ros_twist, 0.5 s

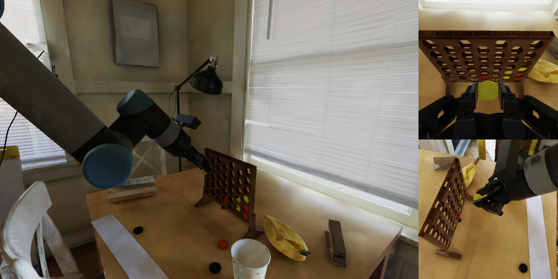R 614 -79 235, 70 -10 -71, -15 -99 0, 28. Camera 197 -523 466, 69 69 -23, 71 -70 1

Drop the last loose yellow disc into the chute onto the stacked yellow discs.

twist: {linear: {x: 0.075, y: -0.104, z: 0.051}, angular: {x: -0.17, y: -1.14, z: 0.01}}
gripper: {position: 0.000}
